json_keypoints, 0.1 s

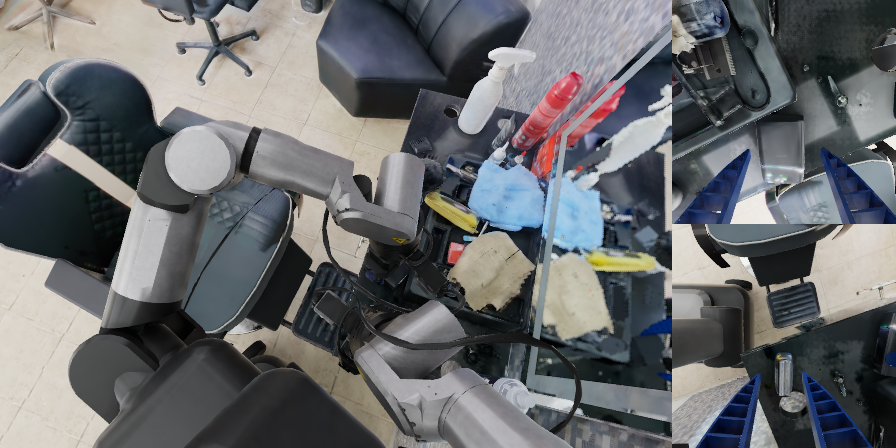R 222 -3 256, -1 23 -97, 100 3 0, 41. L 377 19 241, -3 -17 -99, -99 10 1, 69. Camera 169 3 985, 27 21 -94, 62 -78 0
{"right": {"points": [223.2, -30.5, 372.7, 191.9, -3.9, 255.9, 253.0, -2.1, 255.9]}, "left": {"points": [380.8, 39.6, 359.1, 332.7, 24.0, 241.5, 421.5, 15.0, 240.2]}}

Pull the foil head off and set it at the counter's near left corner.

{"right": {"points": [223.4, -30.4, 372.8, 191.5, -3.7, 256.0, 253.7, -1.9, 256.0]}, "left": {"points": [377.7, 47.7, 408.3, 330.5, 31.5, 290.3, 419.7, 22.2, 290.0]}}
